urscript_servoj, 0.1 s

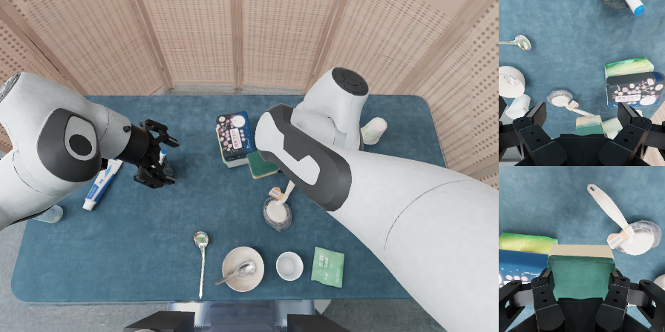R joints 22 7 -9 -129 24 136 21, 517 -94 179, -3 27 -96, -95 -32 -6, 56. L joints -33 -12 33 -140 -29 129 -120, 466 162 259, 4 -49 -87, 100 6 1, 85. Camera 230 -18 856, 36 0 -93, 2 -100 1
servoj([0.3760, 0.1236, -0.1590, -2.2554, 0.4185, 2.3675, 0.3603]) # right
rq_move(86) # right
servoj([-0.5754, -0.2166, 0.5719, -2.4467, -0.5126, 2.2462, -2.1011]) # left
rq_move(0) # left

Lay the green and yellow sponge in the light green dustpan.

servoj([0.2809, 0.3255, -0.1766, -1.9965, 0.2503, 2.1954, -0.1516]) # right
rq_move(206) # right
servoj([-0.5693, -0.2221, 0.5672, -2.4746, -0.4832, 2.2552, -2.1011]) # left
